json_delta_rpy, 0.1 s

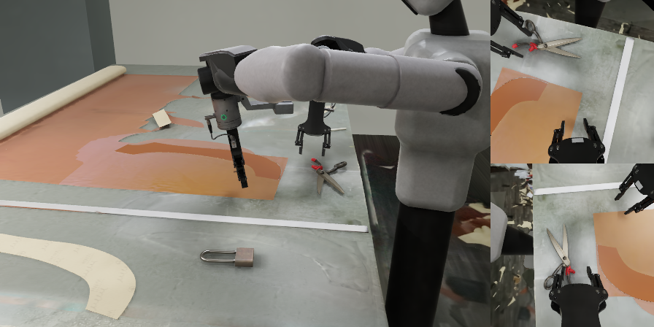R 299 -81 66, -3 47 -88, 100 7 1, 54. L 430 127 56, -15 -12 -98, -45 89 -5, 48. Camera 81 1099 522, 31 -87 -39, -94 -33 -1

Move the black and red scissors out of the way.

{"right": {"position": {"x": -4.6, "y": 3.9, "z": -2.7}, "rotation": {"roll": -0.5, "pitch": -0.1, "yaw": 1.1}, "grip": 0.74}, "left": {"position": {"x": -0.5, "y": -0.3, "z": -1.1}, "rotation": {"roll": 0.4, "pitch": 0.2, "yaw": -2.5}, "grip": 0.65}}
